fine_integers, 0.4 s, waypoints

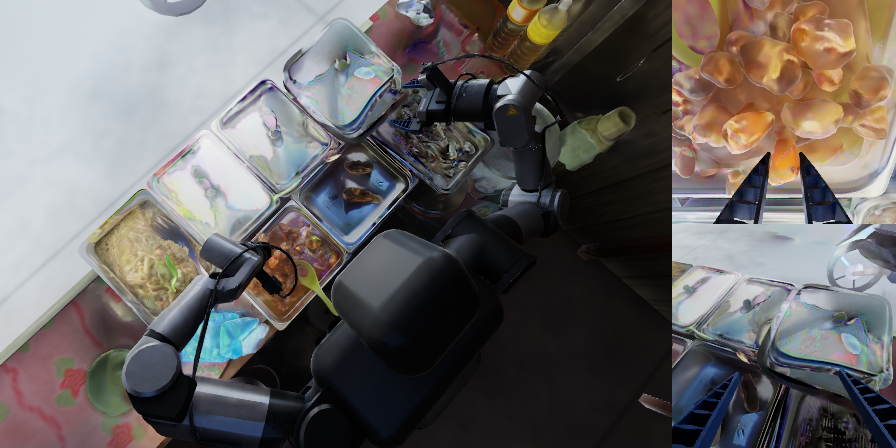R 341 -422 289, 76 29 -58, 37 -93 1, 101. L 361 135 71, 4 -2 -100, 4 100 -2, 26. Camera 147 15 1049, 12 -12 -98, -72 -70 0
34134,-42230,28850,-26102,-5010,-13463,10100,36078,13481,7127,544,31020,-316,2634

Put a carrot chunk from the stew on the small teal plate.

34134,-42230,28850,-26102,-5010,-13463,10100,35229,17083,13455,-1189,30942,-272,1971
